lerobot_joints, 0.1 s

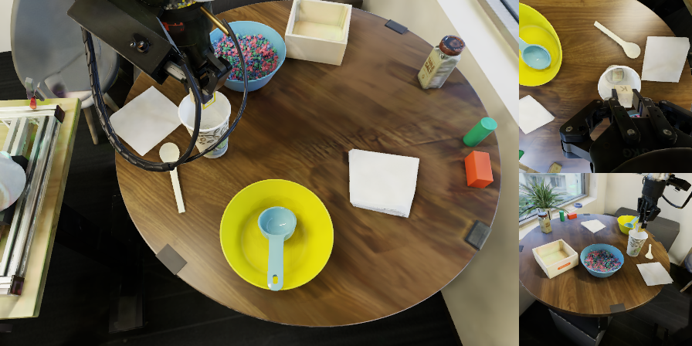R joints -3 -5 1 -114 0 111 -49, 535 -20 165, 0 0 -100, -72 70 0, 29. Camera 604 -373 563, 3 45 -89, 100 -7 0
{"j1.pos": -2.8, "j2.pos": -4.7, "j3.pos": 0.8, "j4.pos": -114.5, "j5.pos": -0.2, "j6.pos": 110.6, "j7.pos": -48.9, "grip.pos": 33}

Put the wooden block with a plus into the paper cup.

{"j1.pos": -2.8, "j2.pos": -3.5, "j3.pos": 0.8, "j4.pos": -117.8, "j5.pos": -0.2, "j6.pos": 115.1, "j7.pos": -48.9, "grip.pos": 0}
